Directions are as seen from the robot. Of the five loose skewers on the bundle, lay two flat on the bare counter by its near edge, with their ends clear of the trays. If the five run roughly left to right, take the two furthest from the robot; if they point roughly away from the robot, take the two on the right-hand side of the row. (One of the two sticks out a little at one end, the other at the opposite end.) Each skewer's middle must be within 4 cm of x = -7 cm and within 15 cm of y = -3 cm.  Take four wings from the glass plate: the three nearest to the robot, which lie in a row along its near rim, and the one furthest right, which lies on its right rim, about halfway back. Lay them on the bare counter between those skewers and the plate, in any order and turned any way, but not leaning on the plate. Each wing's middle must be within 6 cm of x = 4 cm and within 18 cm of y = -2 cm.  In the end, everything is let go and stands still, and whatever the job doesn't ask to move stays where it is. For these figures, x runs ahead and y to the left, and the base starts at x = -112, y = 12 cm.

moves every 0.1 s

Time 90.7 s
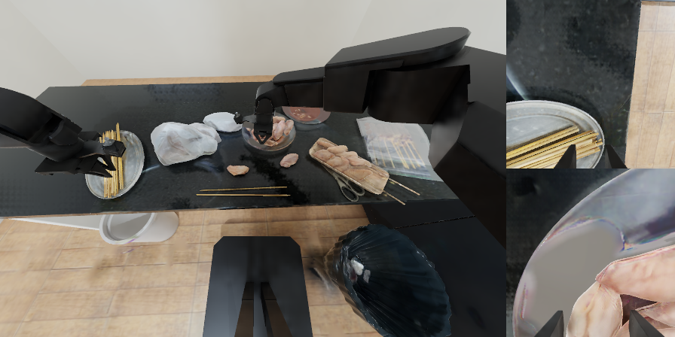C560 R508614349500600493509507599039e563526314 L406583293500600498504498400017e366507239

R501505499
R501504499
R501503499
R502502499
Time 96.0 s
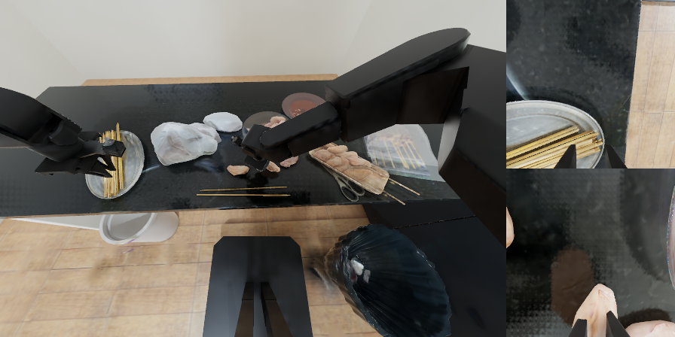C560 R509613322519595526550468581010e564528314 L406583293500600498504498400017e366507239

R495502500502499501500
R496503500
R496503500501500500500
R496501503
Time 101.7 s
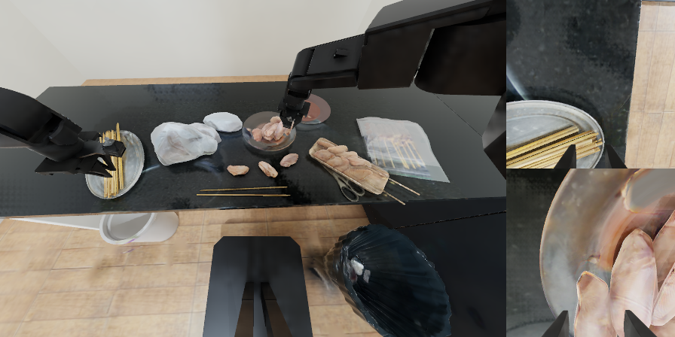C560 R535605359501600501407500536033e573512313 L406583293500600498504498400017e366507239

R504503499
R504503499
R504503499
R503503499
R503503499
R503502499
R503501500
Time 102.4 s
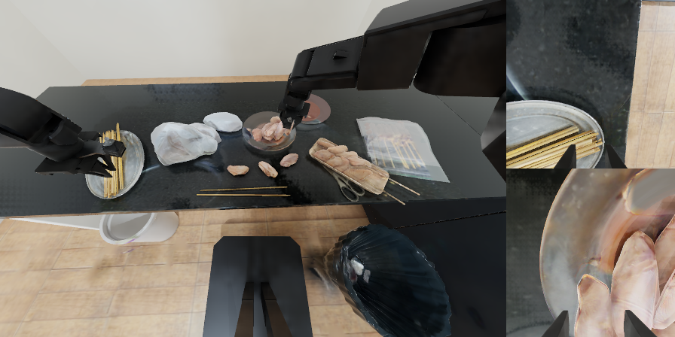C560 R535606358500600501407500536033e573513313 L406583293500600498504498400017e366507239

R502500500
hold
hold
hold
R501503500
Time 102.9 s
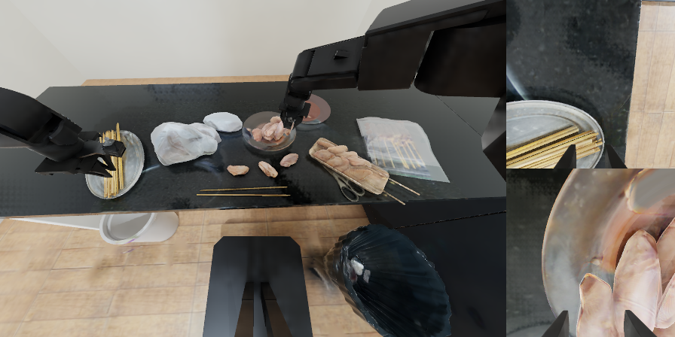C560 R535606358500600501407500536033e573513313 L406583293500600498504498400017e366507239

R502505501499499500500
R502507501499498500500
R503507502
R503509501500498499500
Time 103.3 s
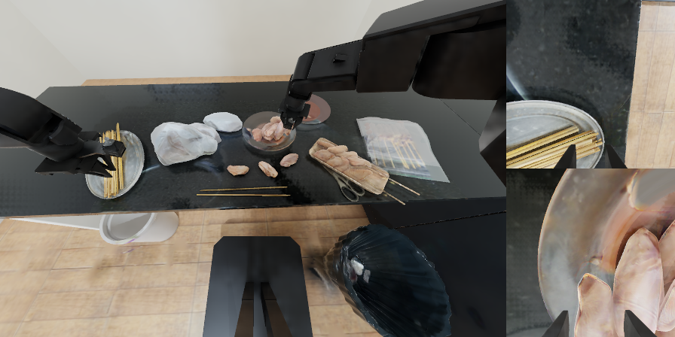C560 R535608360499600501406499534033e573514313 L406583293500600498504498400017e366507239

R502510500499497499500e500511501
R502509500499497498500e500511500
R497507498
R499504501
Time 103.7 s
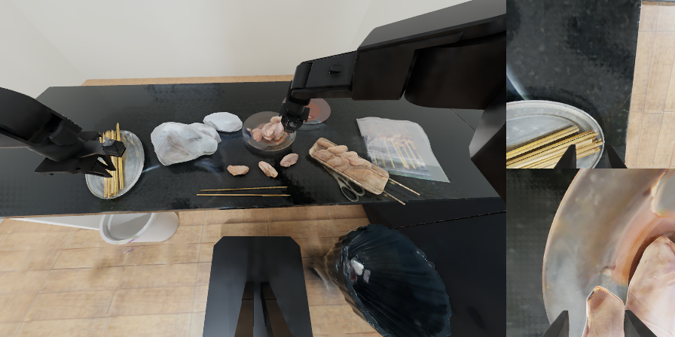C560 R537611359501600500405501532033e573518313 L406583293500600498504498400017e366507239

R498504502
R498505500
R496505498
R496504499
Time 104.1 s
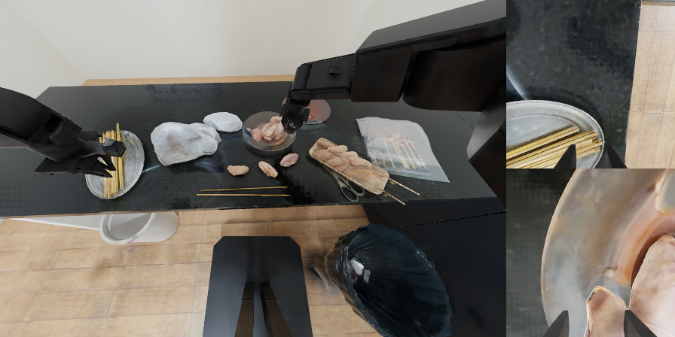C560 R537613360500600500405500532033e573519313 L406583293500600498504498400017e366507239

R496505499
R497505499
R497504499
R498503499e500506500
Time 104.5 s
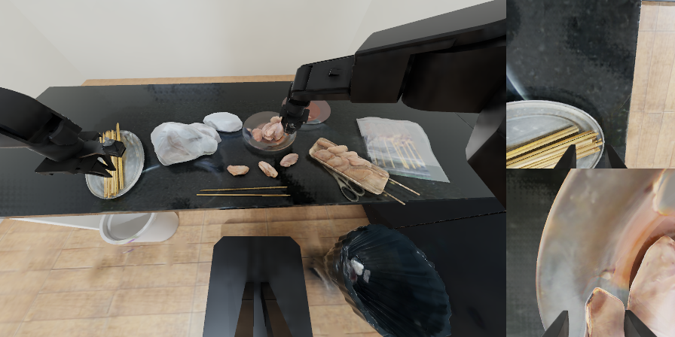C560 R537613360500600500405500532033e573520313 L406583293500600498504498400017e366507239

R498503499e500505500
R495503497
R496501498
R500500500
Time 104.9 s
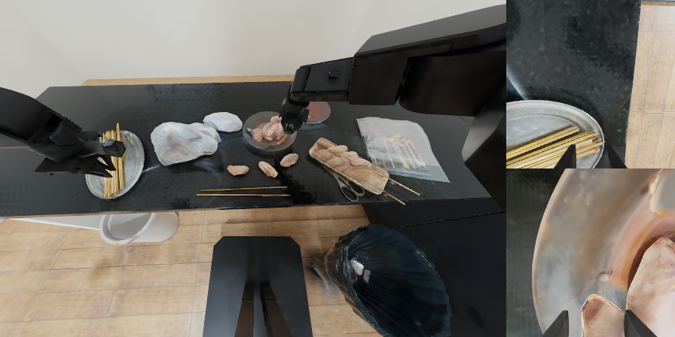C560 R537614360501600501405500532033e573521313 L406583293500600498504498400017e366507239

hold
R501499500
hold
R499499499500500500495
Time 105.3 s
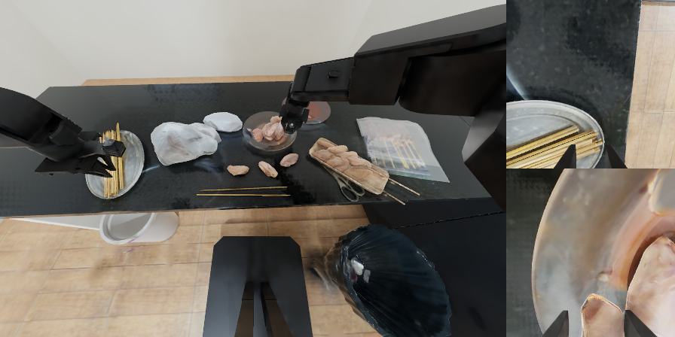C560 R537614361500600501405500532032e573521313 L406583293500600498504498400017e366507239

R499499499500500500495
R498499499500499500490
R498499499500499500490
R499499499500500500490
